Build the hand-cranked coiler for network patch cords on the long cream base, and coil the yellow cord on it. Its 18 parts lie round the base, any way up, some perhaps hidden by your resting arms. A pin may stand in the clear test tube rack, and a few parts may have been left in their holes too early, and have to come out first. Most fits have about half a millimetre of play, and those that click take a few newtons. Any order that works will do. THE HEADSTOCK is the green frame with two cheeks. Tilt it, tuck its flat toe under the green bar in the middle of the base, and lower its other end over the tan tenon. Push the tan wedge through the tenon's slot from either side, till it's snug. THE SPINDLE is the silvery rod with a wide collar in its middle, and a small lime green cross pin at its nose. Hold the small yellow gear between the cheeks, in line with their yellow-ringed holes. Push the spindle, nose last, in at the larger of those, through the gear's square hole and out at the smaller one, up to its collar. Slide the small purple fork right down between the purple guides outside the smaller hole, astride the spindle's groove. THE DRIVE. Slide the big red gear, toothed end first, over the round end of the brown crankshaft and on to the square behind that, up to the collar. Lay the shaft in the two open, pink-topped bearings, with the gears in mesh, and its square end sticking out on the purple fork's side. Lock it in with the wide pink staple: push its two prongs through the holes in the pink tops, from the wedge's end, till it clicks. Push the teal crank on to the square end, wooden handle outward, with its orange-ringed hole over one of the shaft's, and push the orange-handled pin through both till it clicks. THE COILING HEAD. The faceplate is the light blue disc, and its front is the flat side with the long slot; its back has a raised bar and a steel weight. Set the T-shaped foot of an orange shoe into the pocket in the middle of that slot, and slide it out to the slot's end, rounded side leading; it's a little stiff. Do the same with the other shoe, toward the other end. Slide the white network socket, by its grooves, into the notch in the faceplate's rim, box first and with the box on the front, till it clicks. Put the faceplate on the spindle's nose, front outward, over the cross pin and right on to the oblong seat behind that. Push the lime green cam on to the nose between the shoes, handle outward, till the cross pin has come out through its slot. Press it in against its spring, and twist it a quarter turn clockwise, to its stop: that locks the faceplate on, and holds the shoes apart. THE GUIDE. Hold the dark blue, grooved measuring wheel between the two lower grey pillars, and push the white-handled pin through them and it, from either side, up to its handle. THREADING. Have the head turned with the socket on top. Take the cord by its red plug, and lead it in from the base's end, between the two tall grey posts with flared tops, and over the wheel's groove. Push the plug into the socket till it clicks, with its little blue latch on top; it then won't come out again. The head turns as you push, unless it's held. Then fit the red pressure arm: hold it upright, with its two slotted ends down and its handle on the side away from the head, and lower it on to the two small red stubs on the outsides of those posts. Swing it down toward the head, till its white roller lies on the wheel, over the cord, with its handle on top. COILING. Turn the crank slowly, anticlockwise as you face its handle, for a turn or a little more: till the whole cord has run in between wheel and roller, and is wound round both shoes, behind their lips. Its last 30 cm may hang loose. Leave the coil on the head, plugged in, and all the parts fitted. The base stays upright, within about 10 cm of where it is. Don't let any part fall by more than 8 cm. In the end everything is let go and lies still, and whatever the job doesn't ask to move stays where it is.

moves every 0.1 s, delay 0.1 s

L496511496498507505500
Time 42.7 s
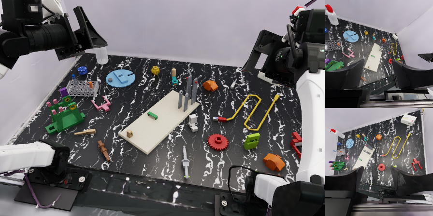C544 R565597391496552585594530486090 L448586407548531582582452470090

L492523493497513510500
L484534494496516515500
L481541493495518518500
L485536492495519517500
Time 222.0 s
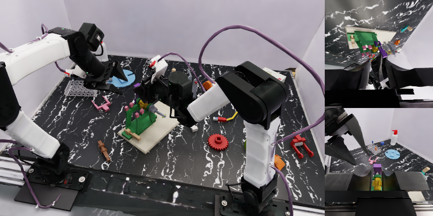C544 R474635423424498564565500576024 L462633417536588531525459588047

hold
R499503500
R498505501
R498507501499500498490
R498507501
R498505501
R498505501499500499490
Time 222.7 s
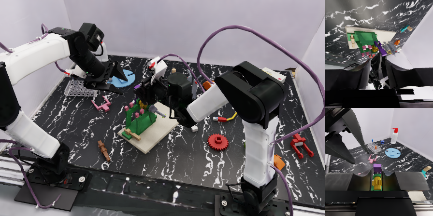C544 R474637423424500565565501576024 L462633417536588531525459588047

R498503500
hold
R498498500
R498498500
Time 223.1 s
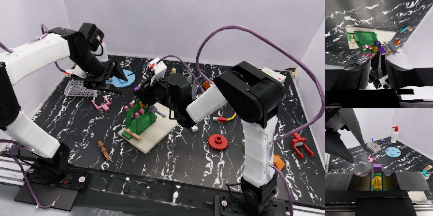C544 R473639423424502565565501576024 L462633417536588531525459588047

R498498500
R499498500
R499498501
R499498500
R499498500
R499498501
R499498500
R499498500
R499498500
R499497500
R501506501499500499490
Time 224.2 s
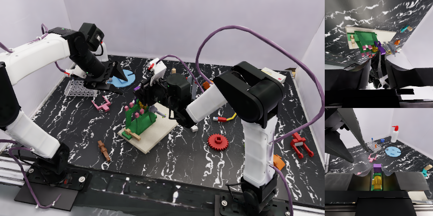C544 R473639423424502565565501576024 L462633417536588531525459588047

R504515501497499497490
R503512502497500497490
R502510502497500498490
R502506502501500501490
R503501502505500504490
R503507499505499504490
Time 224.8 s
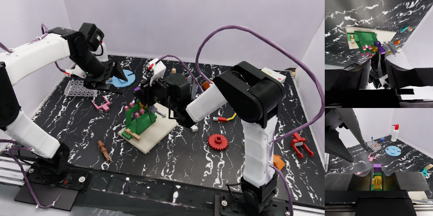C544 R473640423424503565565501576024 L462633417536588531525459588047

R503512496504499504490
R503518496499499499490
R503524497494499495490
R502514498494499495490
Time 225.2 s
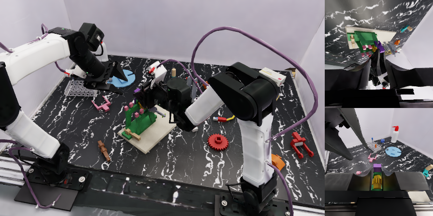C544 R473642423424501564564501576024 L462633417536588531525459588047

R501507500495499495490
R501501499499499499490
R502496499504499503490
R503502497504499504490
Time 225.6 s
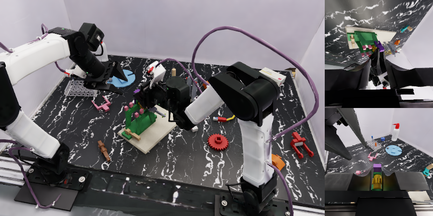C544 R473642423424503564564501577024 L462633417536588531525459588047

R504508496504500504490
R504509496504500503490
R503513497499500500490
R503517497495500496490
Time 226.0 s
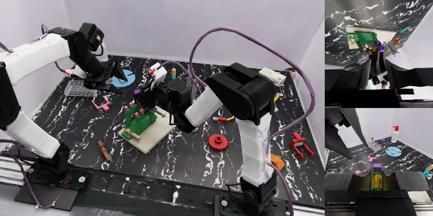C544 R473642423423498564564500577024 L462633417536588531525459588047

R503521497493500494490
R503521498493500494490
R502516499493500494490
R501512500493500494490
